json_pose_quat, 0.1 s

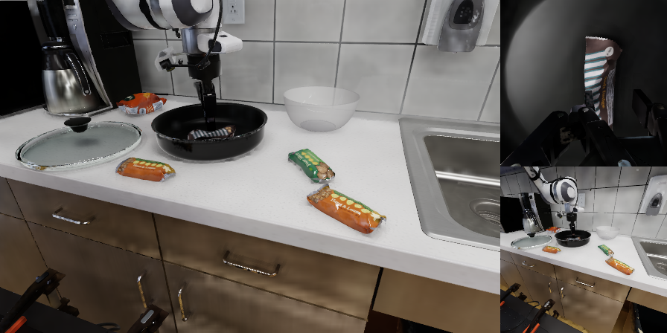R 638 -7 45, 2 0 -100, 85 53 1, 43. Camera 9 -336 293, 83 30 -47, 33 -94 -2
{"arm": {"position": [0.638, -0.007, 0.045], "rotation": [0.008, 0.485, 0.874, 0.003], "gripper": 0.043}}

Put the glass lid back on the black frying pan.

{"arm": {"position": [0.613, 0.037, 0.095], "rotation": [-0.001, 0.536, 0.844, -0.002], "gripper": 0.046}}
